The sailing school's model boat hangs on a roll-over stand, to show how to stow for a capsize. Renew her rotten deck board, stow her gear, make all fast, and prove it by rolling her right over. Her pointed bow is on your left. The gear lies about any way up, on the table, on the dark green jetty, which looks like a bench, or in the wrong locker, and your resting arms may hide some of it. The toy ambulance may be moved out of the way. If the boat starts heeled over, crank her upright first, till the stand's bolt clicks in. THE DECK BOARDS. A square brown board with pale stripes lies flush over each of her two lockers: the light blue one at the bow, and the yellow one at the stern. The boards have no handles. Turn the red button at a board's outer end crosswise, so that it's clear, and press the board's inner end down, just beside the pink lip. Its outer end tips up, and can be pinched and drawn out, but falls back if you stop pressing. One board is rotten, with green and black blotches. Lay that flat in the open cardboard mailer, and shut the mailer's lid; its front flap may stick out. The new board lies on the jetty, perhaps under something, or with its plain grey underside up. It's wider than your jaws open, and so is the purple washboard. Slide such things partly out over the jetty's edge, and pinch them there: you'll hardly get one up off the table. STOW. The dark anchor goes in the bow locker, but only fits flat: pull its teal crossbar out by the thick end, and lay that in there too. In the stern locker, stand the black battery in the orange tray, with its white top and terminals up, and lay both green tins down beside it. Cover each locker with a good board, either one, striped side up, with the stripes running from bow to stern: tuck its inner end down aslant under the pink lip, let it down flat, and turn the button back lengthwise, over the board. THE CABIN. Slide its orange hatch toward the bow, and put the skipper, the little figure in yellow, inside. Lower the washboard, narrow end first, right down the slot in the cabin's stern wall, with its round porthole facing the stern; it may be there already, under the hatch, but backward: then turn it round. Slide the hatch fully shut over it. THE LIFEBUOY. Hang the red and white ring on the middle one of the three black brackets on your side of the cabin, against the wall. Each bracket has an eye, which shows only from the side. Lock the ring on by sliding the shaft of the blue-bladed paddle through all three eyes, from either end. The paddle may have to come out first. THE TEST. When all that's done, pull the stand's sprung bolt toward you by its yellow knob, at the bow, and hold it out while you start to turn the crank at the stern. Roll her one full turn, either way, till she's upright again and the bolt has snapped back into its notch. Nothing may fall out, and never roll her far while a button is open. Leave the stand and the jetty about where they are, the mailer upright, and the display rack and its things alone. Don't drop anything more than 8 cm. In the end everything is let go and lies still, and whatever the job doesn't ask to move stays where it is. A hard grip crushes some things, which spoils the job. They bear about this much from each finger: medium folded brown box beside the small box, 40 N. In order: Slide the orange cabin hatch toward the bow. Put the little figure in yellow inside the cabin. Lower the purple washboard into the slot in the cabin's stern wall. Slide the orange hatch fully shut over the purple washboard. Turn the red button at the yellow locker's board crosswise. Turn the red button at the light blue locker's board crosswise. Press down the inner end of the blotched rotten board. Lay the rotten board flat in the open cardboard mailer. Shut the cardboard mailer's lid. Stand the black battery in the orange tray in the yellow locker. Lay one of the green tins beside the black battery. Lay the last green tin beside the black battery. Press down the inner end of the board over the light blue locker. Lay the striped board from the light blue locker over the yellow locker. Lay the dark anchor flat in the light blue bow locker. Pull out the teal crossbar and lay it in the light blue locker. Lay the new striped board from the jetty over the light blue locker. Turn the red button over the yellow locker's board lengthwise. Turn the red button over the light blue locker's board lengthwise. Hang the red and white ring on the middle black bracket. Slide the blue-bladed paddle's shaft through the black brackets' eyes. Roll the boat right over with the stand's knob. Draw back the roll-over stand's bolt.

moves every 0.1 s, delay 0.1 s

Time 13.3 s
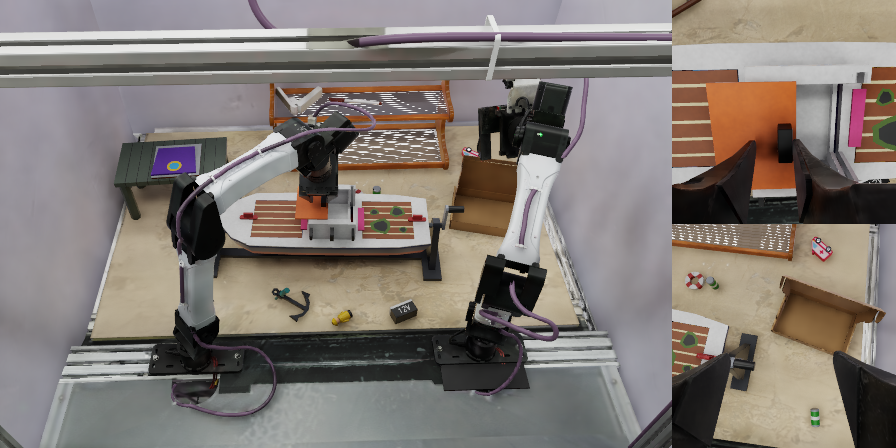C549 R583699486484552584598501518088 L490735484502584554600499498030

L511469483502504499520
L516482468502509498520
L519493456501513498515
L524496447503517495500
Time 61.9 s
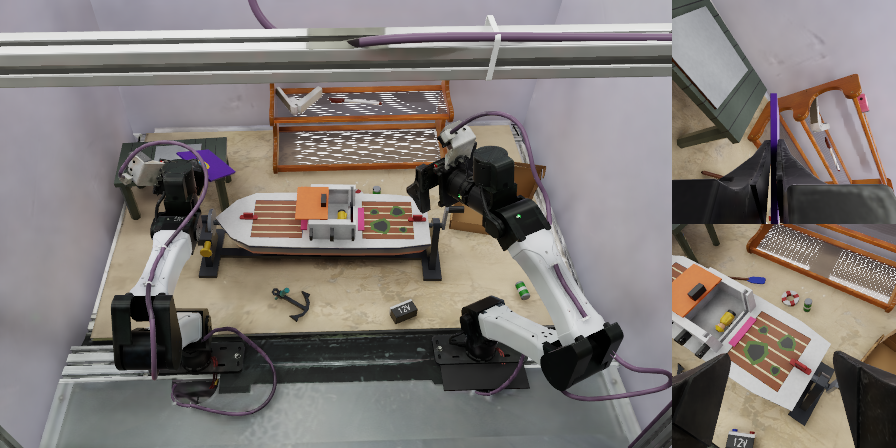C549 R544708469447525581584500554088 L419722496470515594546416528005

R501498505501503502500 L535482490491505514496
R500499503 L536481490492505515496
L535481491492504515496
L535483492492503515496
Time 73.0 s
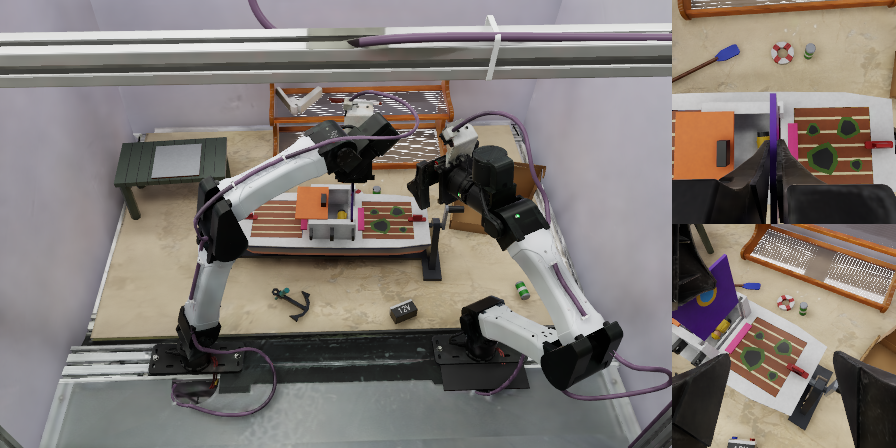C549 R545707471450523583586501551088 L508720487501561579600501498005

L497501502
L499497502
L501493502502499497496
L501492501503499497496
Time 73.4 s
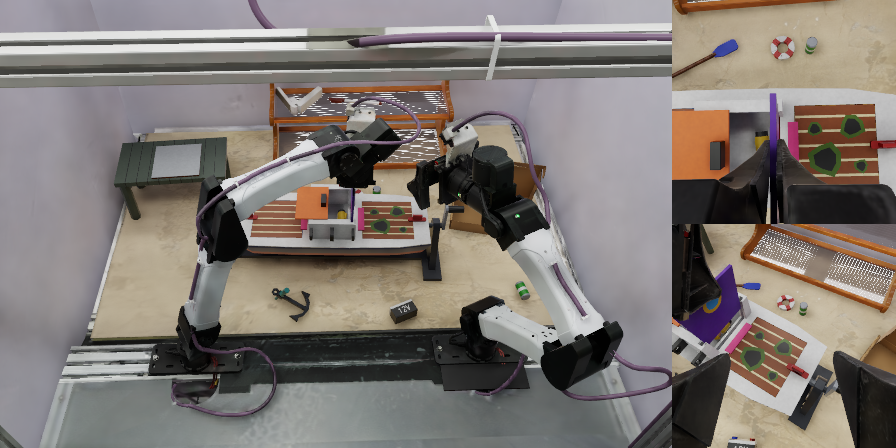C549 R545707471450523583586501551088 L509724487501562578600502497005

L501493501503499497496
L498494501503499497496
L495495502503499497496
L495496502503499497496
L495493500503499496496
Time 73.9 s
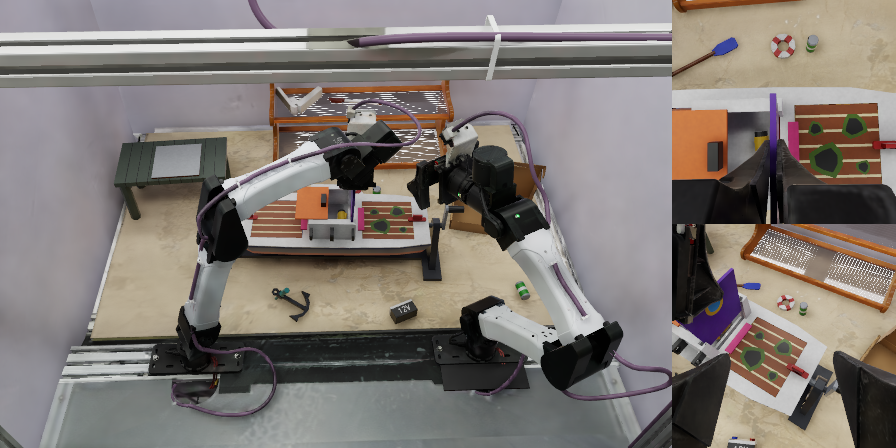C549 R545707471450523583586501551088 L509726487500563578600503497005

L496489500504499496496
L496489499504499496496
L497490499504499496496
L497492499504498496496
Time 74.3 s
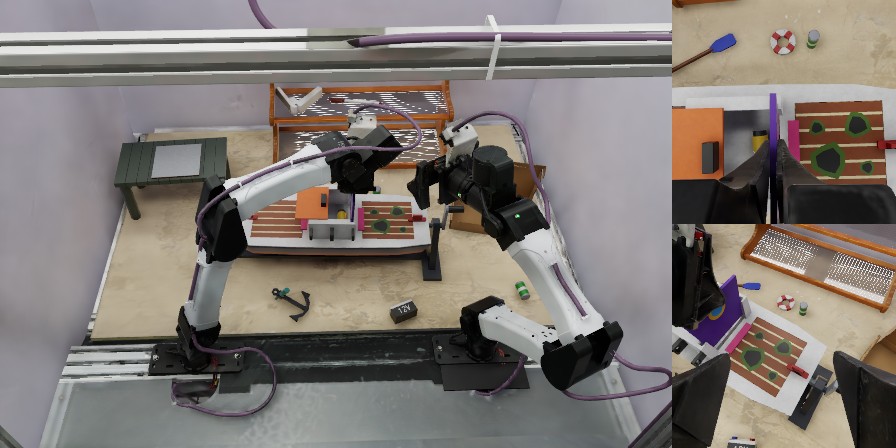C549 R545707471450523583586501551088 L509729487500563577600504497005

L496490500504498496496
L496488501504498496496
L496487501504498496496
L496487501504498496496
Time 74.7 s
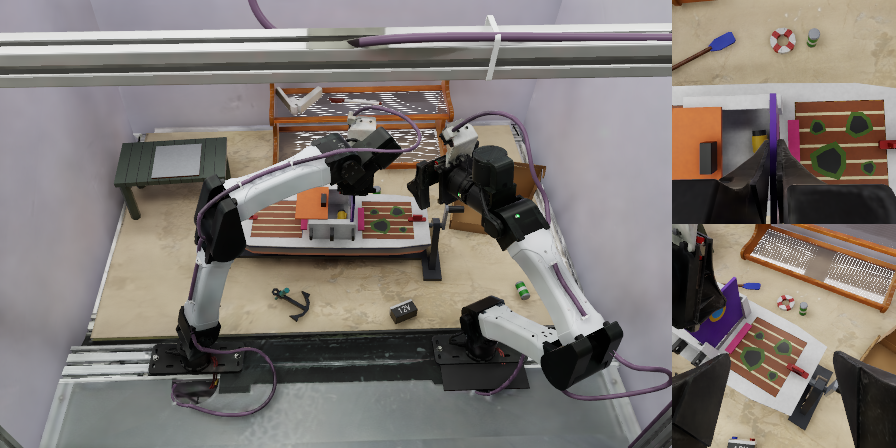C549 R545707471450523583586501551088 L509729487500563577600503497005

L496487501504498496496
L496487501504498496496
L496487501504498496496
L496487501504498497496
L497489501503498497496
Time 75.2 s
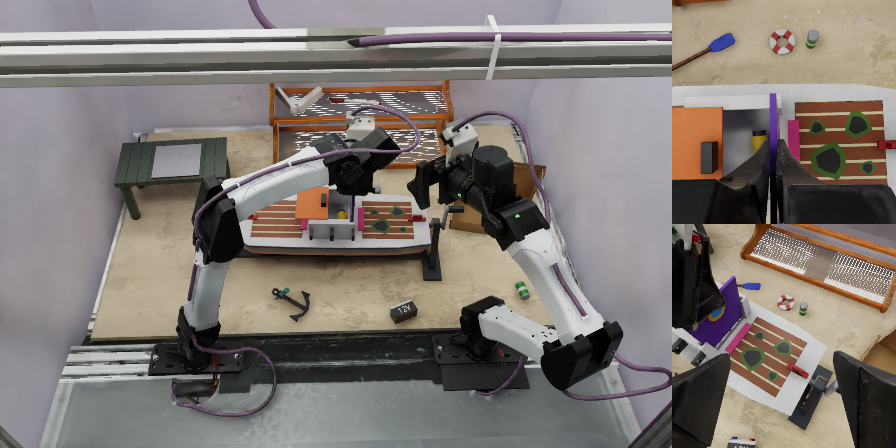C549 R545707471450523583586501551088 L509729486501563578600502497005

L498494501
hold
L500502500
L500502500
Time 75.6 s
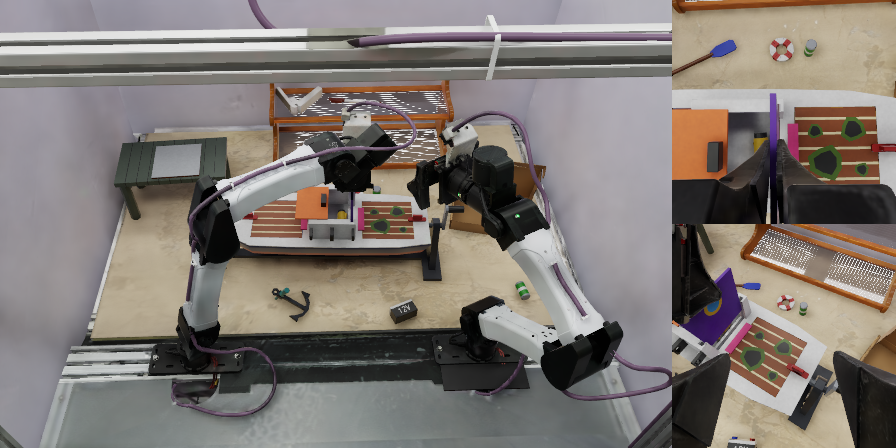C549 R545707471450523583586501551088 L508726487502560580600499498005

L500502500
L500502500
L500502500
L500502500
L500502500
L500502500
L500502500
L500502500
L500502500
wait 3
L501508500
L501514500
L501519500
L501522500
L501515499
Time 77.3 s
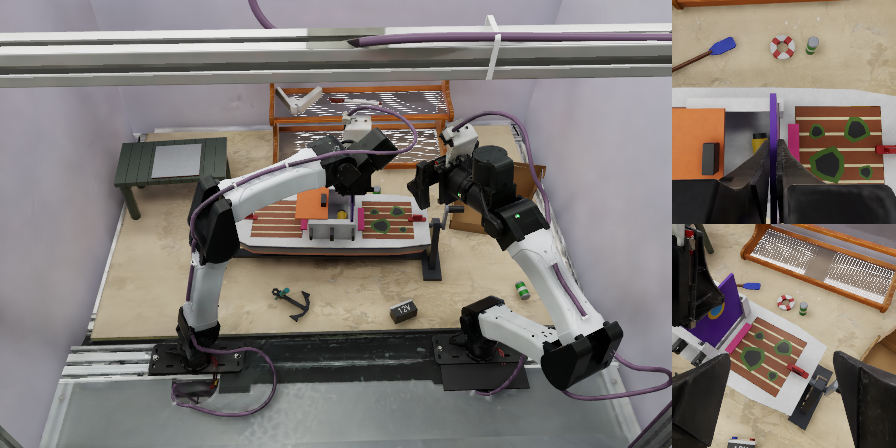C549 R545707471450523583586501551088 L508730487501561579600500499005

L501509499
L499503499
L497502499
L499501499
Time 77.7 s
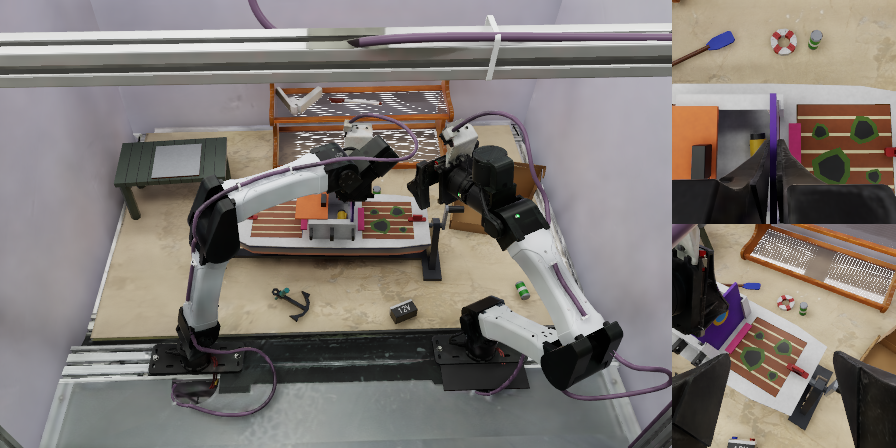C549 R545707471450523583586501551088 L509734487500561579600501499005

L501500499
L499499499
L498500499
L498503499
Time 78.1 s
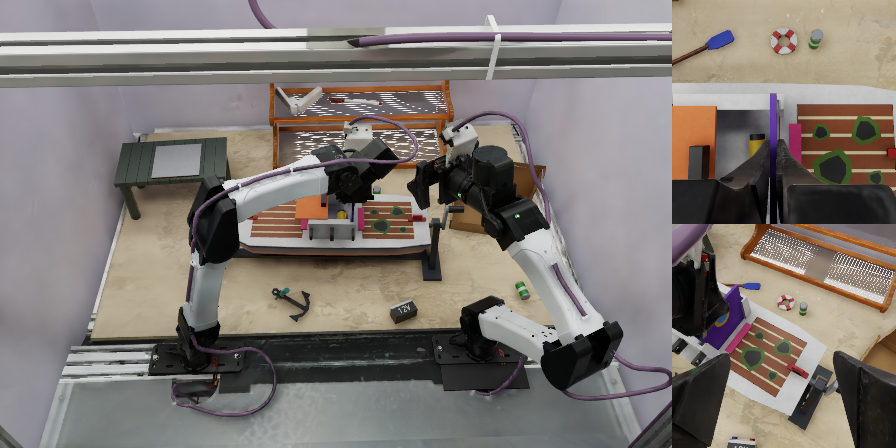C549 R545707471450523583586501551088 L509735487500561579600501499005

L498504499
L499505498
L499505498
L499503498
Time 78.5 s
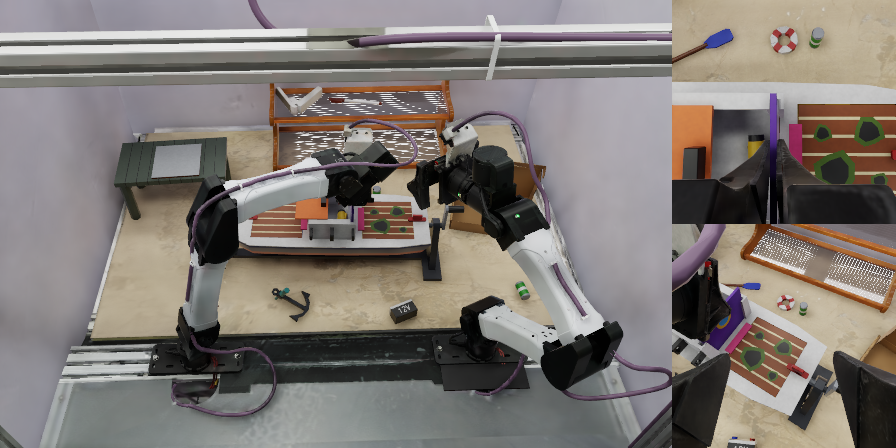C549 R545707471450523583586501551088 L509737487500561579600501499005

L499500498
L499498498
L499498498
L499498498
L499498498
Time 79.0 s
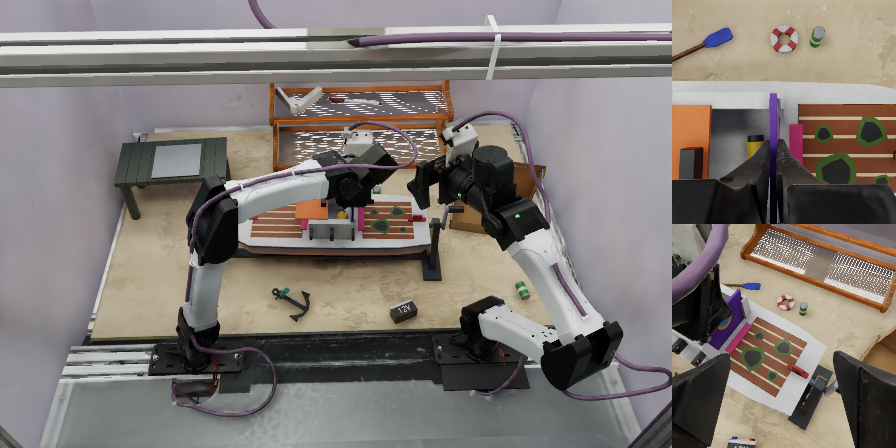C549 R545707471450523583586501551088 L508738487500561579600501500005

L499497498
L499497498
L499496498
L500497498
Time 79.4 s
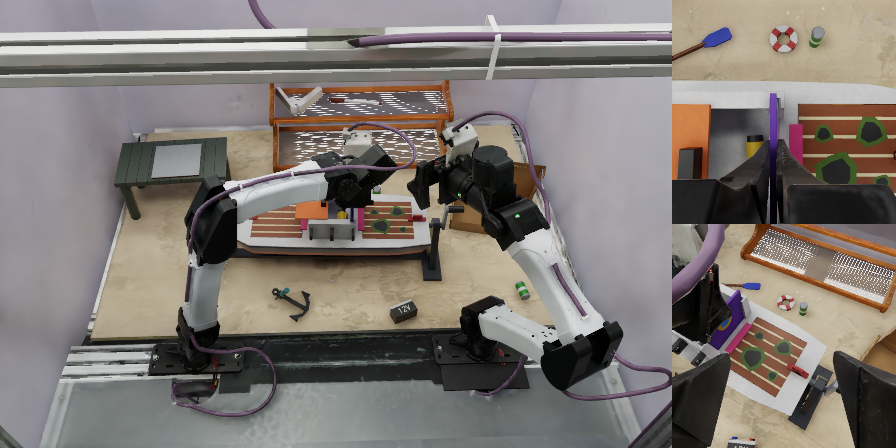C549 R545707471450523583586501551088 L508738487500560580600500500005

L500497498
L500498499
hold
hold
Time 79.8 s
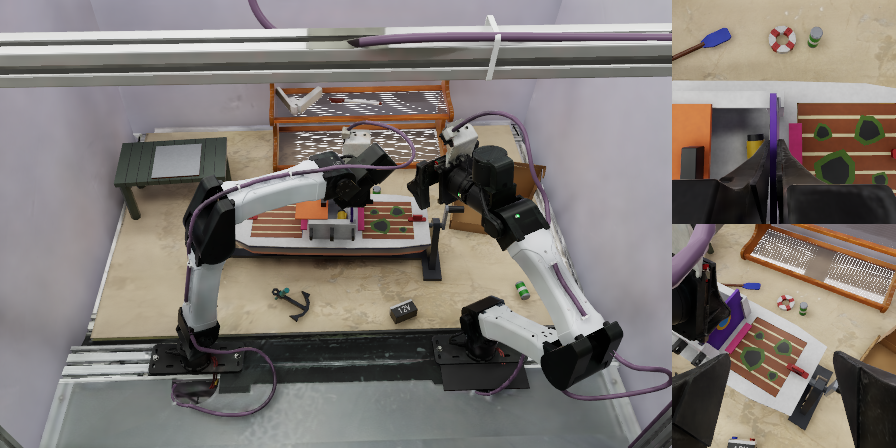C549 R545707471450523583586501551088 L508738487501560580600499499005

hold
L500504500
L500508499
L500513499
L500517500
L500516500
L500519500
